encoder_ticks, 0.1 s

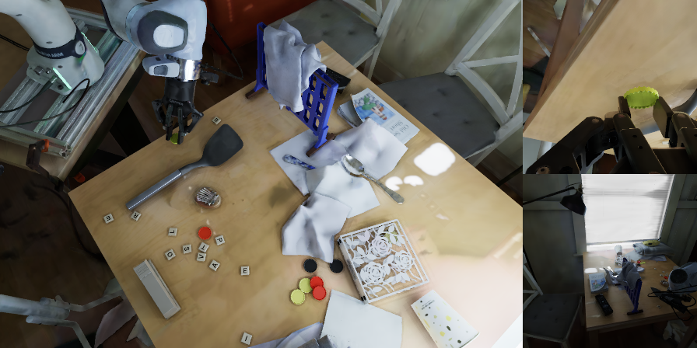R joints -3 13 -4 -151 -70 143 152, 366 -132 50, -5 -58 -81, 100 -5 -3, 30. Camera 738 -534 820, -14 43 -89, 95 30 0
2018,2202,2005,334,1251,3671,3775,30

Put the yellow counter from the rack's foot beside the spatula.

1977,2232,1967,345,1266,3688,3830,0
